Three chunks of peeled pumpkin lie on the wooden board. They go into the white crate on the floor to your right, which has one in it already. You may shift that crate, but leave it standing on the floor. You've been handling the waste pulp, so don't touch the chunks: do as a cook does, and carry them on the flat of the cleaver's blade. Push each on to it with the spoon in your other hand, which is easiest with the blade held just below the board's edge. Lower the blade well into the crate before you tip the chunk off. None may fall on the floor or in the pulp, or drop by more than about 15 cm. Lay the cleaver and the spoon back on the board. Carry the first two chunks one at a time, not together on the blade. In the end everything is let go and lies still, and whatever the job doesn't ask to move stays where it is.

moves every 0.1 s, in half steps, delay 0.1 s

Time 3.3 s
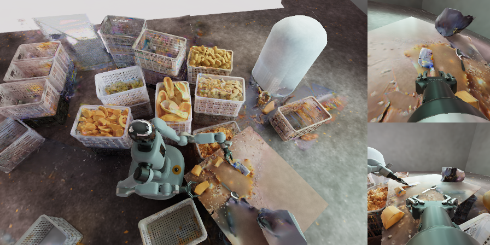C560 R537920320596528505505500400102e375896320 L620947386540569440434476429048e499897428

L505528486e509492511
L504518500
L502506504
L502500504
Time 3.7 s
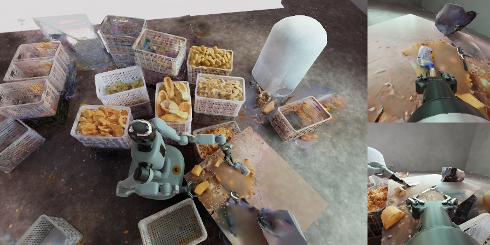C560 R537920320596528505505500400102e375896320 L620951383539570440434476429048e501895428

hold
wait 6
L500502500500500500460
L500504500500500500460
L500504500500500500463
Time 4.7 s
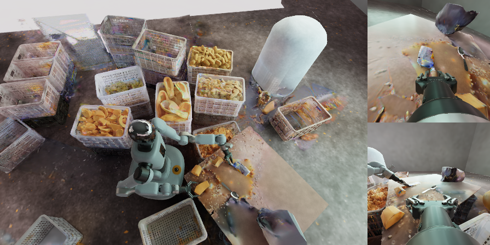C560 R537920320596528505505500400102e375896320 L621951383539570440434476429032e501895429

L500504500500500502472
L514502523500494502472
L528502547500488500472
L541502566500482500490
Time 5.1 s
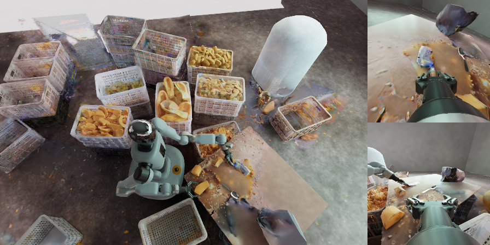C560 R537920320596528505505500400102e375896320 L623951385540570441436476427028e502894429

L541502566500482502490
L541502564500480502490e516484523
L541502564500480500490e514486523
L537504561502480500490
